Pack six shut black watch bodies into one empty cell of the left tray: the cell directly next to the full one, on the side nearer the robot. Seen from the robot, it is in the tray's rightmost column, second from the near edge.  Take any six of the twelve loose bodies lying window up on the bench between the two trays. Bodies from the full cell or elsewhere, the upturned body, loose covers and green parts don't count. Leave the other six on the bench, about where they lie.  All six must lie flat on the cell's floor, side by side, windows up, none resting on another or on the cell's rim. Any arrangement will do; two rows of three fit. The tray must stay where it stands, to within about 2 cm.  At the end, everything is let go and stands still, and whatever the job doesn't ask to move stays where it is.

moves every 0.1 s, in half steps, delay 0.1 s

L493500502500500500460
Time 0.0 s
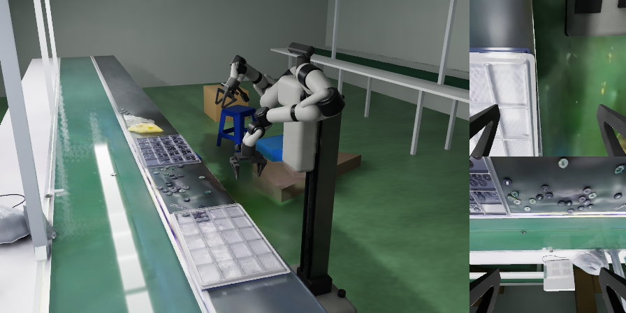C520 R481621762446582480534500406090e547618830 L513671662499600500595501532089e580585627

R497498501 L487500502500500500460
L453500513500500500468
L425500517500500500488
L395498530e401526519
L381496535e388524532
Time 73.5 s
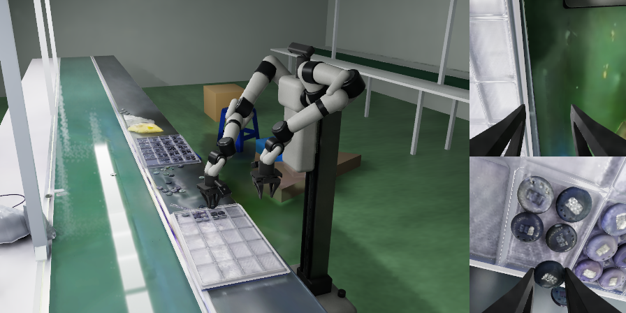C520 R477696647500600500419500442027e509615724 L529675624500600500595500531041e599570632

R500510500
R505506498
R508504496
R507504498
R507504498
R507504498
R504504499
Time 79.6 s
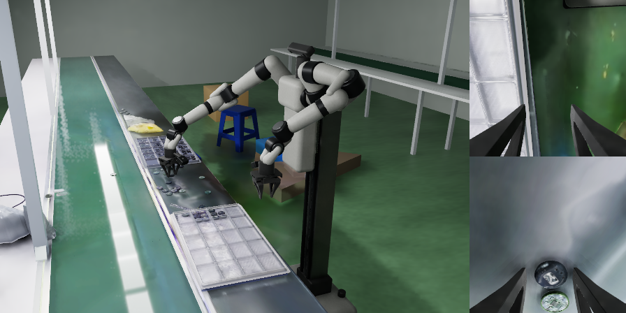C520 R423705749500600500433500425032e494611783 L529675624500600500595500531041e599570632

R504500499500500500489
R503498503500500500494
R503500503500500500494
R502500507502502501494
R502500507503502499504
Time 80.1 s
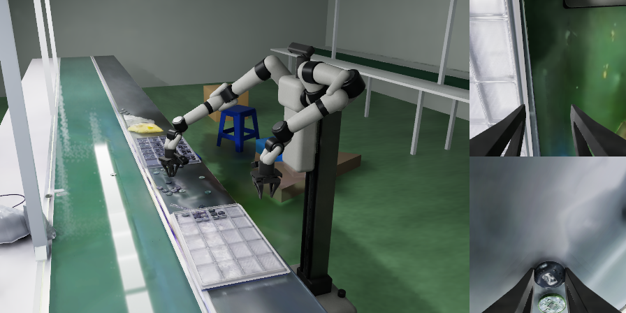C520 R424705748500600499434499425027e494611783 L529675624500600500595500531041e599570632

R501500504e499504496
hold
R501500504
hold
R504498501
R504494499
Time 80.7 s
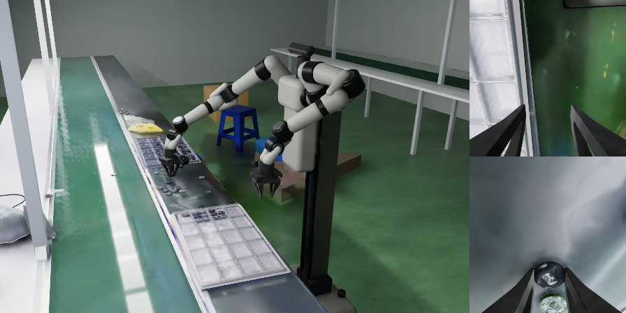C520 R424705749500600499434500425027e494611784 L529675624500600500595500531041e599570632

R504488499
R504482501
R499472502
R495466502
R499456497
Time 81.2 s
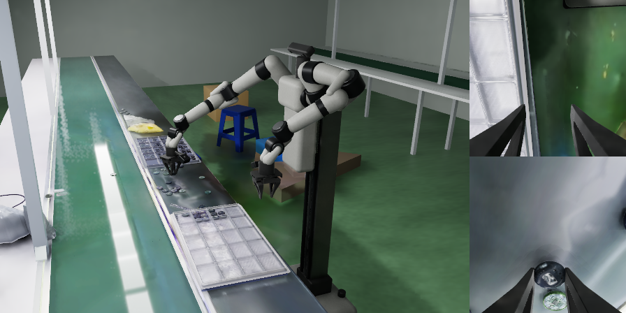C520 R425701748501600499434500425027e495608787 L529675624500600500595500531041e599570632

R503448492
R517450466499504502500
R530458443501506503500
R550480416500506500500
R558492400499508502500
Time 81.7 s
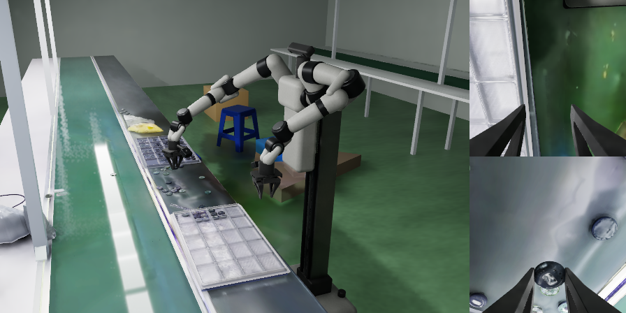C520 R432692737501600500430500429027e495603789 L529675624500600500595500531041e599570632

R565496392500508500500
R569496382498506499500
R565492381497506501500
R567494382498506499500
R569496382498506499500
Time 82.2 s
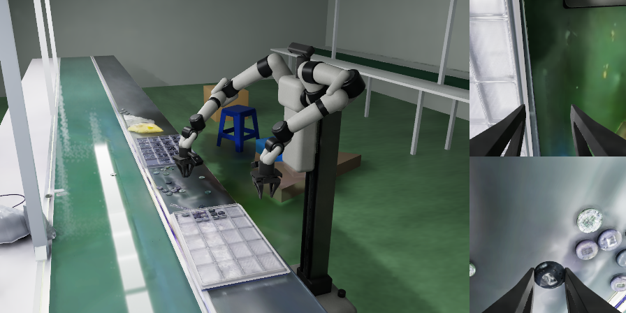C520 R448692711500600500424500435027e494606780 L529675624500600500595500531041e599570632

R569496381500506500500
R571498381500506500500
R571496381497506501500
R569500387498508499500
R573504388501508498500
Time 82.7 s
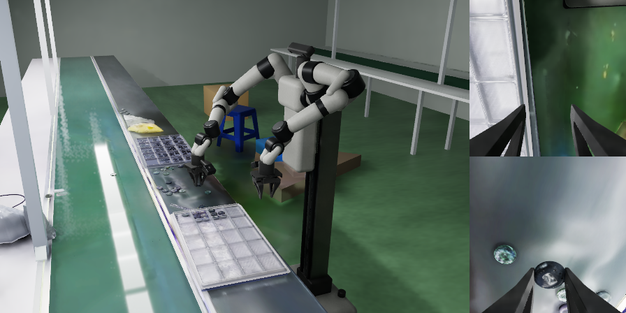C520 R464691683500600500419500442027e494611760 L529675624500600500595500531041e599570632

R574502384500506500500
R576498381498506499500
R572502390498506499500
R568508397498506499500
R552512423
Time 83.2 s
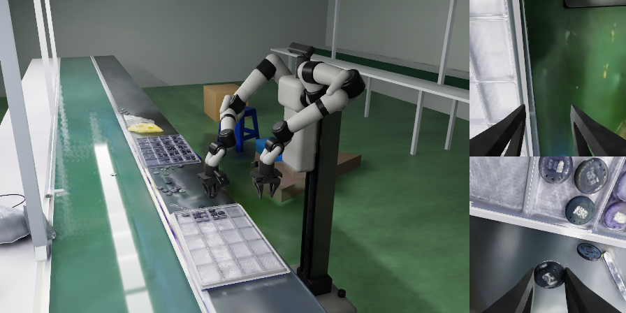C520 R480692657500600500414500449027e501615737 L529675624500600500595500531041e599570632

R540510444498502499500
R517510472
R505514491
R497510497
R496508499
